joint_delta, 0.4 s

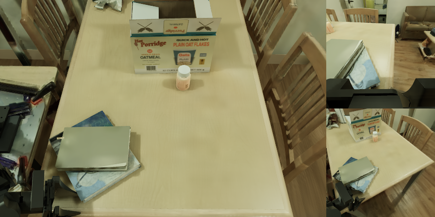R joints -55 112 51 14 -58 -41, 329 -250 12, 90 18 -39, 19 -98 -2, 50. Camera 574 -486 825, 1 57 -82, 100 -1 0

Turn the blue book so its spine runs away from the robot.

R585593678363468435499
